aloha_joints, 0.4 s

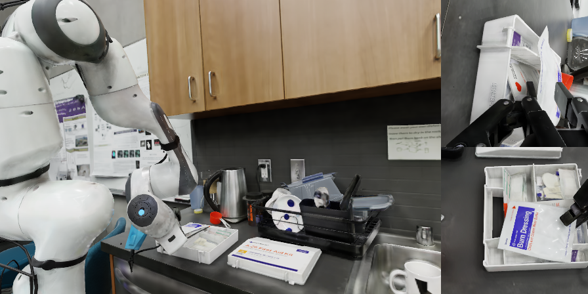R joints 27 -13 -27 -168 140 141 -71, 415 94 67, 73 47 -49, 48 16 86, 29. Camera -178 -549 382, 81 59 -3, 59 -81 -6
[0.477, -0.229, -0.463, -2.939, 2.442, 2.467, -1.244, 0.32]

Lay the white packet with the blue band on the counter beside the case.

[0.476, -0.222, -0.456, -2.937, 2.443, 2.466, -1.240, 0.32]
